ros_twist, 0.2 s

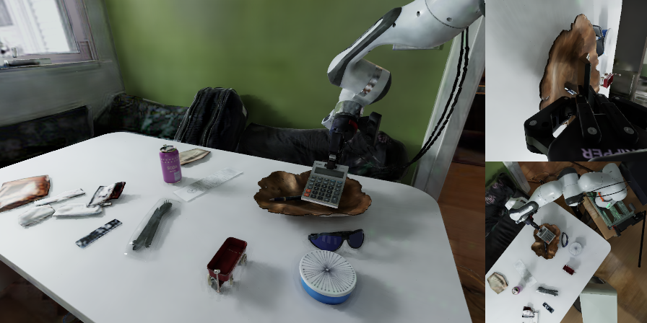R 602 -47 95, -25 75 -61, -20 57 80, 11. Camera 253 569 431, 71 -57 -43, -64 -77 -3

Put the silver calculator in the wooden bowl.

twist: {linear: {x: -0.001, y: -0.010, z: -0.059}, angular: {x: 0.00, y: 0.00, z: 0.00}}
gripper: {position: 0.003}
